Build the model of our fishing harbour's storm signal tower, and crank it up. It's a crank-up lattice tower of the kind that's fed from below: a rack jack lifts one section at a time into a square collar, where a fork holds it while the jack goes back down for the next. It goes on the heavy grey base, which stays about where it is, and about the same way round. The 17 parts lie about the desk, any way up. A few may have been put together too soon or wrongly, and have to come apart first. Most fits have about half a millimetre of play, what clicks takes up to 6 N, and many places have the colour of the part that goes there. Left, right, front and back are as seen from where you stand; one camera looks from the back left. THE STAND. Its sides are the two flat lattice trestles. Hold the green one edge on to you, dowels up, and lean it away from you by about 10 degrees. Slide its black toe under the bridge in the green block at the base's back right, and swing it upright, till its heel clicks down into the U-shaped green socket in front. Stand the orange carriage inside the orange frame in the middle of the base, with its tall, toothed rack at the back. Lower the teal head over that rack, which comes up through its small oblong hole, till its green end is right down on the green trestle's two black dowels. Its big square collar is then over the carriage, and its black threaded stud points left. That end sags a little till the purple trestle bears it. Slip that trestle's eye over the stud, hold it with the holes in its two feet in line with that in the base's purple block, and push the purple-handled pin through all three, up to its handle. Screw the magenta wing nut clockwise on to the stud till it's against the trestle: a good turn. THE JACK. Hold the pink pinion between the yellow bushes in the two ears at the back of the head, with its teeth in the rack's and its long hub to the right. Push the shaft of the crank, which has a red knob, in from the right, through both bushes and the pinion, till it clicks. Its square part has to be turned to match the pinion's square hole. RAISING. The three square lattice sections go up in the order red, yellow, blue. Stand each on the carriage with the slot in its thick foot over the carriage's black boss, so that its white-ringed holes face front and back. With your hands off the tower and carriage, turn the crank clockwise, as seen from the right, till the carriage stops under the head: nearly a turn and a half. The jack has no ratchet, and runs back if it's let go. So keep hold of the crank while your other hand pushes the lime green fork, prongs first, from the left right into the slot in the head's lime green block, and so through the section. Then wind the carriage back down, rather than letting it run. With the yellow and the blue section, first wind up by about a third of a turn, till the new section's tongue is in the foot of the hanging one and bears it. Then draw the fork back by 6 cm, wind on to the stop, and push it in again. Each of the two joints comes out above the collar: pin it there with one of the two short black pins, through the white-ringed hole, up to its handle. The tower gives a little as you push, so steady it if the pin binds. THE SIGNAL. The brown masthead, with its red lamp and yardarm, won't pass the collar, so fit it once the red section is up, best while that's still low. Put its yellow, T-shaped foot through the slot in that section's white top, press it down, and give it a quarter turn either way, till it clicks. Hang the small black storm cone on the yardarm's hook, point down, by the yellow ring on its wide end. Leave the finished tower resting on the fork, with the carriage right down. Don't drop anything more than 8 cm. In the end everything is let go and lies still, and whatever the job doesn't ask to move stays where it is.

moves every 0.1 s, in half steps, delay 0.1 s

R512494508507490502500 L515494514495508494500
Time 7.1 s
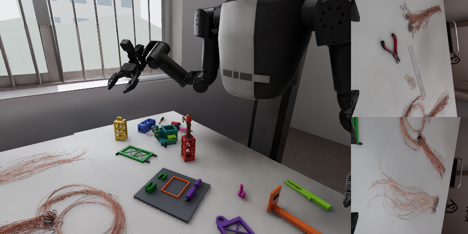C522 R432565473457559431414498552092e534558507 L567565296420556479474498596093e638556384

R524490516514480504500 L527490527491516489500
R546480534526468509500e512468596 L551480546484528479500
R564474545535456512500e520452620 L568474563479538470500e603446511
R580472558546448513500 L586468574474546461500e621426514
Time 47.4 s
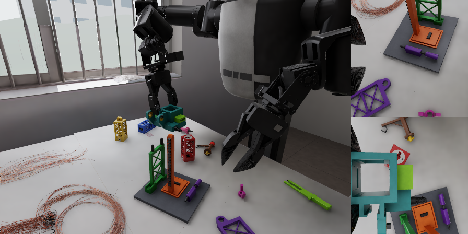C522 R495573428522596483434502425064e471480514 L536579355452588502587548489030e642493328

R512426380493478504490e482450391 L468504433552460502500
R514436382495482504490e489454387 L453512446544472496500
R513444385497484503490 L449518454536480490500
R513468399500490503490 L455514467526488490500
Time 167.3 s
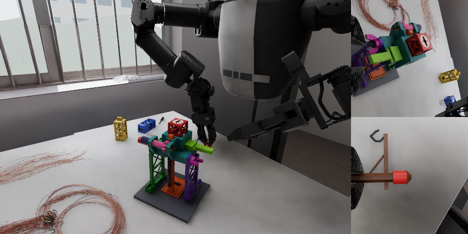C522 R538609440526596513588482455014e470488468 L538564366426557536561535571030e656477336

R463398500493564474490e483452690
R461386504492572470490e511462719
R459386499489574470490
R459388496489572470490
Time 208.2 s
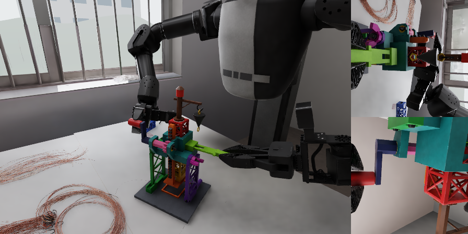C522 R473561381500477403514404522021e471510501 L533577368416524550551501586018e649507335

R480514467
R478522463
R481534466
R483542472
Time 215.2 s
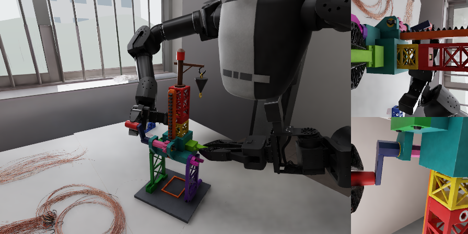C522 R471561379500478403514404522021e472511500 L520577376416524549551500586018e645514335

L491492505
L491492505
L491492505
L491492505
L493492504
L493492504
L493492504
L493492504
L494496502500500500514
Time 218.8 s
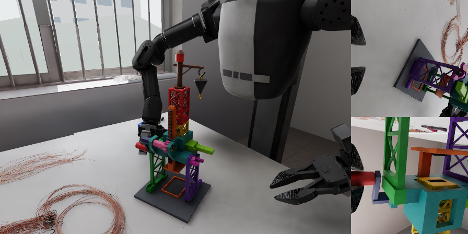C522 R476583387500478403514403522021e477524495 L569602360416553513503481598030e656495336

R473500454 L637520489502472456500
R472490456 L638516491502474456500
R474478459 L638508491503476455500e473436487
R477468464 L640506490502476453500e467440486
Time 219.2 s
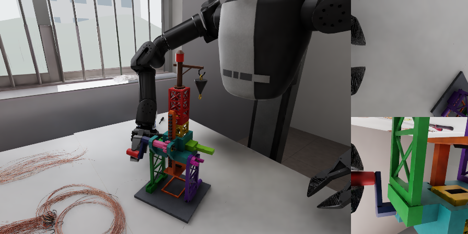C522 R471584377500477403514404523021e478526487 L596607356434575498477482596030e655481336

R482460473 L630500490500480457500
R486452478 L624498493501480459500
R492446491 L605498493501484465500
R496440498 L584494496501488470500
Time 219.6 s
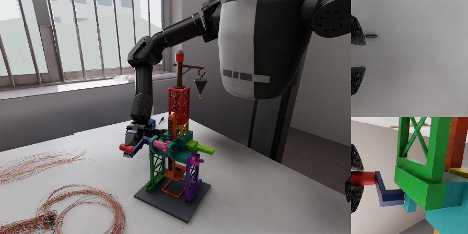C522 R467575372500478402514403522021e475520488 L625608352464593489455493589030e649470334

R504442510 L561496497500490479500
R510446521 L543496500501494486500
R516456531 L524498503501498492500
R520464538 L510498502
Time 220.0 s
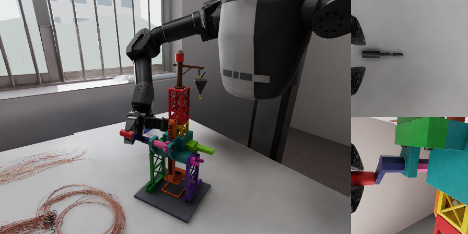C522 R469565374500478402514403522021e472514495 L636608352477596487449500586030e647466333

R523478544 L504498502
R525488547 L504498502
R525504547
R525514547
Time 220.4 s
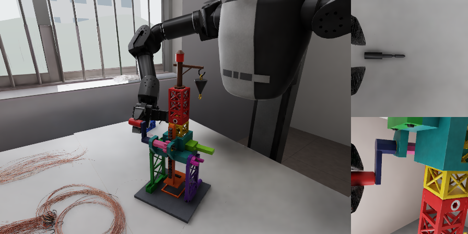C522 R474561383500477403514404522021e472510503 L636608352478597487449500586030e647466333

R524530543
R520540538
R514544528
R510546518
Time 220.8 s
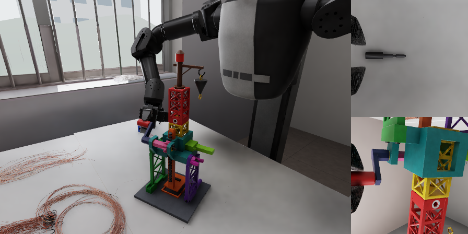C522 R478566390500477403514404523021e474512506 L637607352478597487449500586030e647466333

R505538509
R501530504
R498514501
R499506498
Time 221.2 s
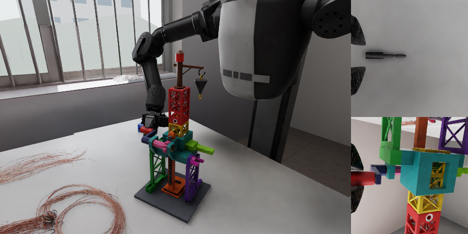C522 R479572392500478403514404522021e475516505 L637607352478597487449500586030e647466333

hold
hold
hold
R498506501
R498514501
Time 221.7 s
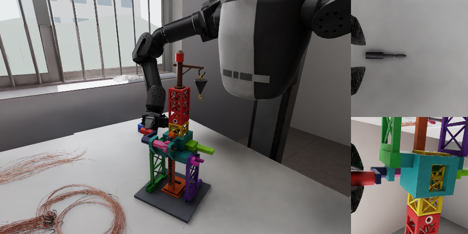C522 R479573392500478403514404522021e475516504 L637607352478597487449500586030e647466333

R497518500
R496520498
R496520495
R495520494
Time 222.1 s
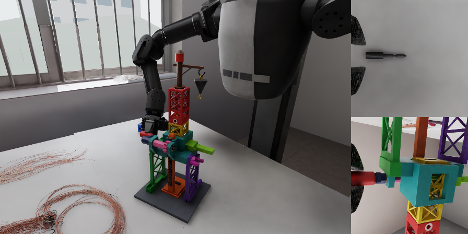C522 R479576392500477403514404522021e475518502 L637607352478597487449500586030e647466333

R495516494
R495514494
R497508497
hold
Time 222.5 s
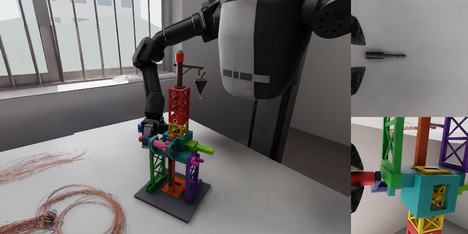C522 R478580390500478403514404522021e476521499 L637607352478597487449500586030e647466333

hold
hold
R498500501500500500514
R500500500500500500514
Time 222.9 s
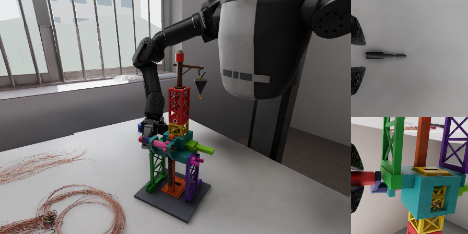C522 R478580390500478403514404522021e476521499 L637607352478597487449500586030e647466333

R500500500500500500511
R500500503500500500505
L497518497
L493536495
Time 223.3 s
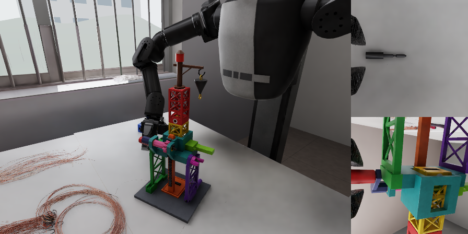C522 R478580390500477403514404522032e476521499 L637608352479597487449500586030e647467333

L486548491
L484550488
L485542489
L486532491
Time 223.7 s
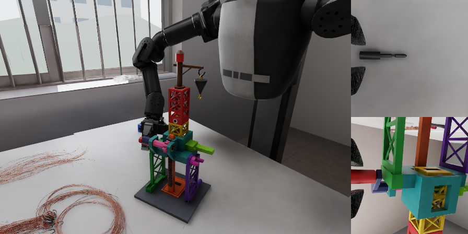C522 R478580390500477403514404522033e476521499 L636616351479597488450500586030e650472333

L492518494498500504470
L495506494500500503470
L497502497500500500480
L499502498500500500489
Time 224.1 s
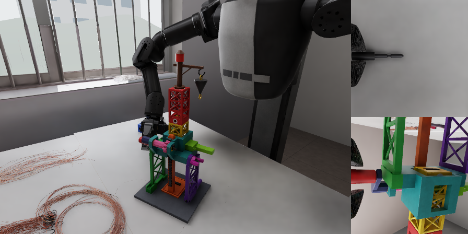C522 R478580390500477403514404522033e476521499 L635619350478597487450500586012e652476334

L499502498500498500489
L499502498500498500489
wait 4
R501504513 L499486498
R501508528 L499470498
R500512540 L491466502503500503490
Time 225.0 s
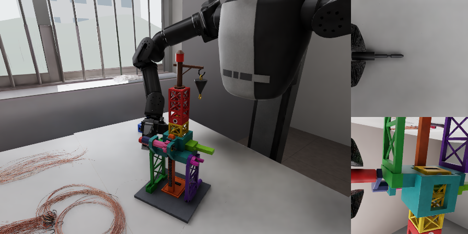C522 R478580392500477403514404523033e476521500 L635618350478597487449500586012e651475334

R500512540 L482470510505500506490
R499512541503500500500 L451480526513496512490
R499514541505498503500 L425486542521494518490
R495522558520492514528 L396484551525496526490
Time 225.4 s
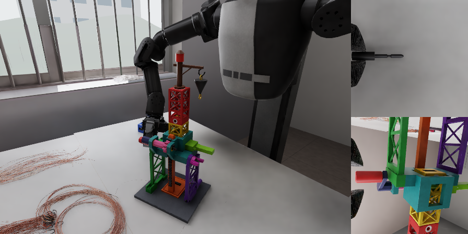C522 R478582399501478402514404522033e477520504 L631613353474596492448493585012e649470333

R491526572532488525528 L384480556527496527490
R478532596542486533521 L377476560525494529490
R476538609550484536509 L374472562525494529490
R469536617553486539500 L377470563527494527490
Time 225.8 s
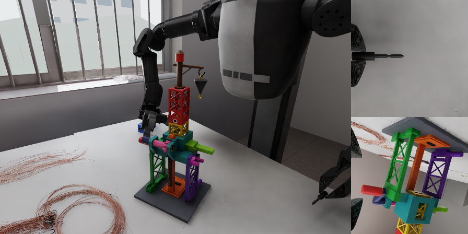C522 R477590418513506401532405498059e477508518 L606609366455589510449465579012e650472333

R469530617550488539500 L375466561526494530490
R468524615551488537500 L375462561526494530490
R467520614551488537500 L378460561528492529490
R460506609549488537500 L377454560528492529490
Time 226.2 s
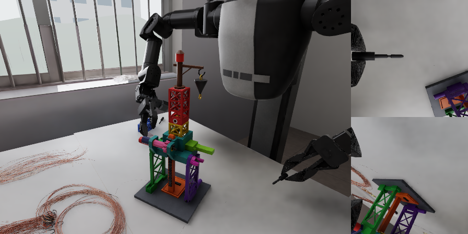C522 R474600445517550415557425467060e487494538 L583602379438575524454442567012e652480334

R460500609549490537500 L380452560526492530490
R455492606547490541500 L381444559528492532490
R460492609547488539500 L386440557532490531490
R472496607546490534500 L386432552532488531490
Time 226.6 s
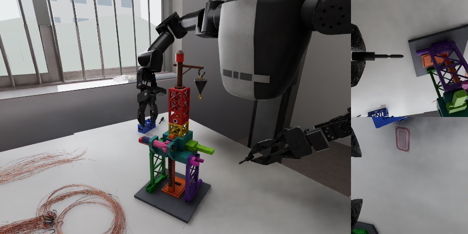C522 R469603471507582443577459451060e506494554 L560593392423555533465421550012e655493336

R477500605545492530500 L389428549530488532490
R486504587537492524500 L392420544532488531490
R487508567528492520500 L397416540533486529490
R494510548519496513500 L402412527532486531490
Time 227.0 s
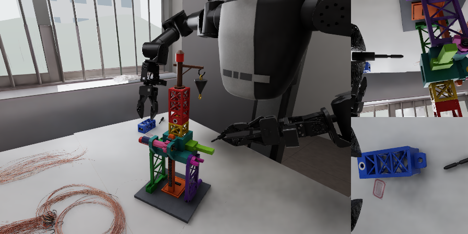C522 R464604491491595470585491448060e513491557 L538578402411530535479406528012e655510340

R496508532512498508500 L407414518531484529490e494588548
R495502515507498505500 L419430504525486523490e493576546
R498500504 L432442498523486517490
R494498500 L452458494515490514490
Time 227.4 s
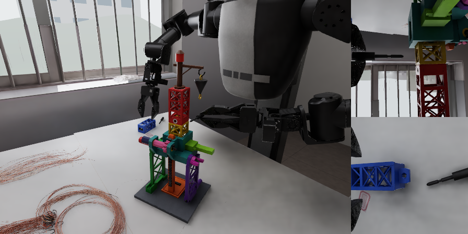C522 R464606497487597478586500449060e514491558 L521563406405507530495400506012e653525348

R496498498 L466468495509494511490
R496498498 L481486493504496505490
R496498498 L492494497
L496500495
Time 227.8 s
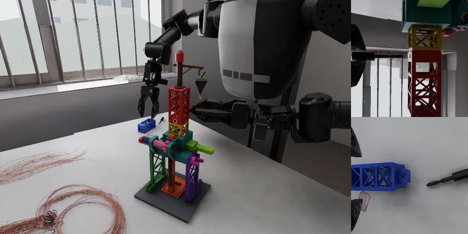C522 R464606497487597478586500449060e514491558 L515558405404500527500400500012e651531351

L499500496
L499500496
L499500496
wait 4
L500500497500496500490
L502500496498490501490
L503500497500490500490
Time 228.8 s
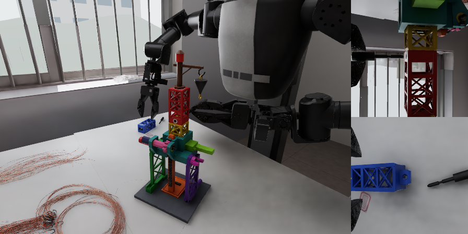C522 R464606497487597478586500450060e514491558 L515558404403500524500400501012e652531352

L502500499502492499490
L499498496
L496498495
L496498493
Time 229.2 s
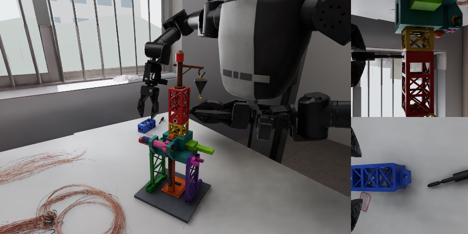C522 R464606497487597478586500450060e514491558 L515558403402500520500400501012e652533354

L496496493
L495498491
L495500491
L494500490
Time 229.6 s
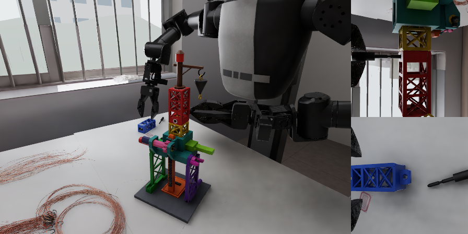C522 R464606497487597478586500450060e514491558 L514558402402500520500400500012e652532353

L495500491
L495500491
L495500491
L495500488
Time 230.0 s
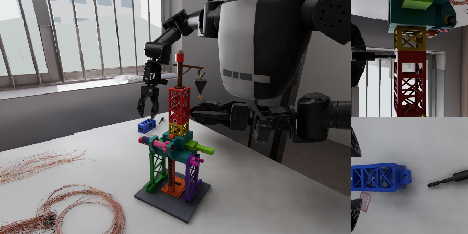C522 R464606497487597478586500450060e514491558 L513558400402500520500400500013e651532352

L498500491
L495500491
L495500491
L495500488
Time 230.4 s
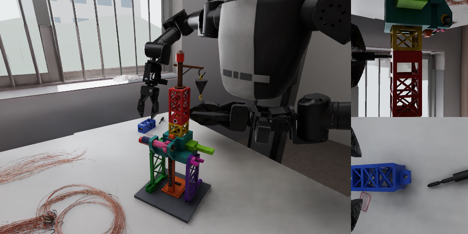C522 R464606497487597478586500450060e514491558 L512558398402500520500400500013e651532352

L496500493
L495500491
L494500490
L495500488
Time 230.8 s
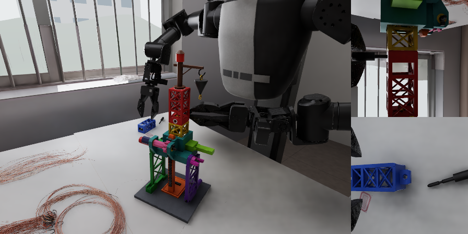C522 R464606497487597478586500450060e514491558 L511558397402500520500400500013e650532351

L496500490
L495500491
L495500491
L495500488
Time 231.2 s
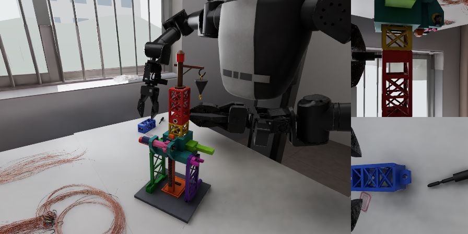C522 R464606497487597478586500450060e514491558 L510558395402500520500400500013e650532350

L496500490
L495500491
L495500491
L495500488
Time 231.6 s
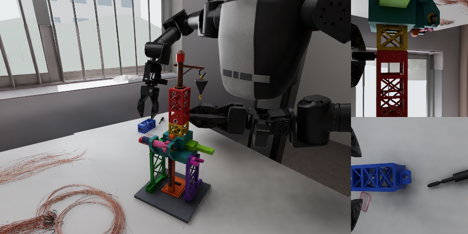C522 R464606497487597478586500450060e514491558 L510558394402500520500400500013e649531350

L496500493
L498500494
L499500496
hold
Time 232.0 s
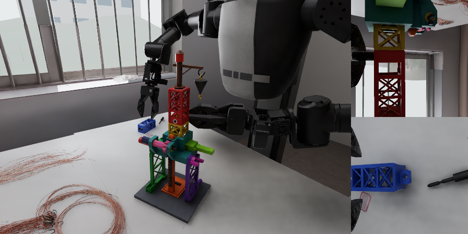C522 R464606497487597478586500450060e514491558 L509558393402500520500400500013e649531349

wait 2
L500500497498500501514
L499500498500500500514
L500500500500500500512
L503500503500500500505
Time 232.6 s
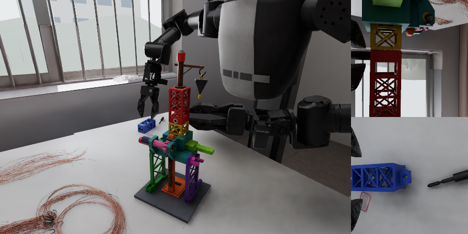C522 R464606497487597478586500450060e514491558 L509558392402500520500400501022e649531349

R497516497
R495534491
R499546493
R498548494
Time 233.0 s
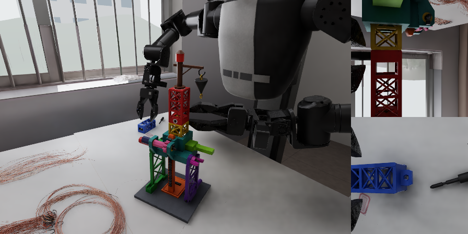C522 R463610495486596477586500450060e511491556 L509558392402500520500400501025e649531349

R499540496
R500534497
R500518500502502499468
R501506504502502499468
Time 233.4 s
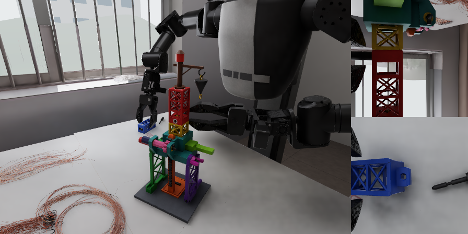C522 R462617494487596477586500449057e505492553 L509558392402500520500400501025e649531349

R500502503500500500475
R500502503500500500486
R503502503500500500486
R503502503500500500486
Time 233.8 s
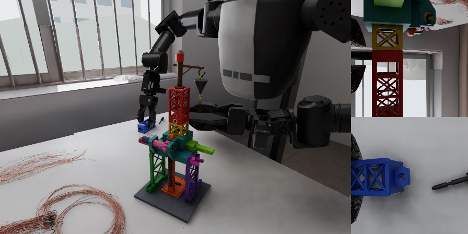C522 R462617494486596477586500449043e504492553 L509558392402500520500400501025e649530349

R503502503
R503502503
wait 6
R503486503 L516500497
R503470503 L532500494
R498464491496504498490 L537502491
R498468486493508495490 L538502488497502500500
R509478471481522485490 L530502482476506505511
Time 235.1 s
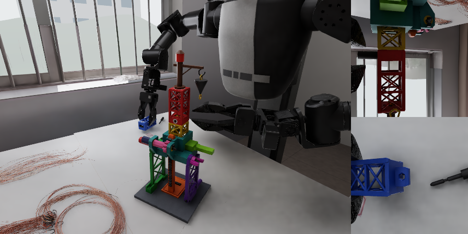C522 R463613494488597477585498447043e507492555 L515557391402499520501400501025e652525347

R514486456470532475490 L524504476457510511511
R521490445464542468490 L524506463441514517509
R530490437459548462490 L524510452429516519500
R536492432457548460490 L525516444424516519500
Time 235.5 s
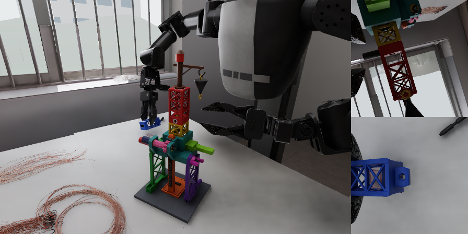C522 R468609484500590457565467432043e509493555 L521557387405497530513407534035e653517342

R539496432459548459490 L524520442424518519500
R543496428458548457490 L522528441422520517500
R543496428459546459490e499526496 L521534439422518517500
R547498427460546458490e495530491 L518540445427518516500
